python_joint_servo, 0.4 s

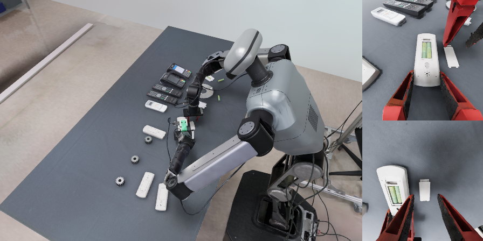R joints 16 161 -68 -27 -91 154, 345 -60 38, 0 0 -100, -86 -51 0, 41. L joints 2 144 -63 73 40 -38, 369 23 14, 38 -67 -64, -87 -49 -1, 49. Camera 25 835 1167, 26 -59 -76, -91 -40 0
right.servo_j([0.273, 2.807, -1.182, -0.468, -1.596, 2.686])
right.gripper.move(0.041)
left.servo_j([0.028, 2.519, -1.097, 1.273, 0.690, -0.663])
left.gripper.move(0.049)

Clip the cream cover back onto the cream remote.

right.servo_j([0.233, 2.806, -1.224, -0.512, -1.574, 2.623])
right.gripper.move(0.042)
left.servo_j([0.028, 2.513, -1.097, 1.270, 0.695, -0.662])
left.gripper.move(0.005)
